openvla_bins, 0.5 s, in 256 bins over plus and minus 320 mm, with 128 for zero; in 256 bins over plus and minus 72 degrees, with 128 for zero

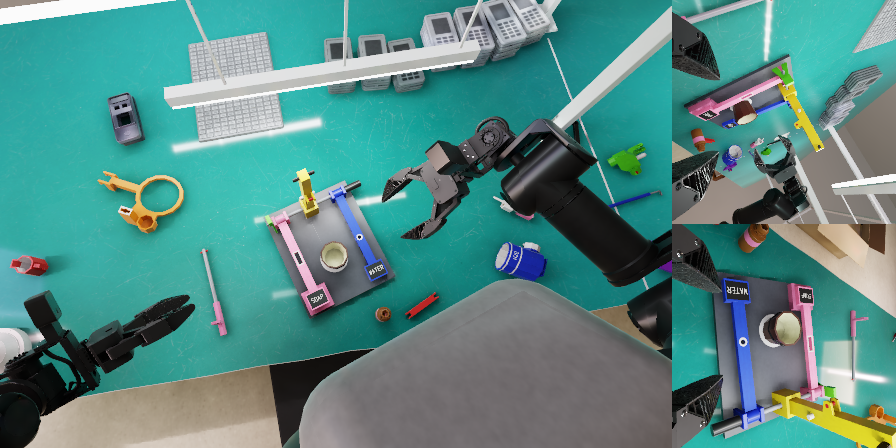R 115 -9 790, -64 51 58, -41 -86 31, 82. L -267 143 697, 80 -45 40, 47 4 -88, 71. Camera 861, 0 -27 -96

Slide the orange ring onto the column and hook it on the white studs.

171 92 93 132 125 139 226 128 128 128 128 128 128 198
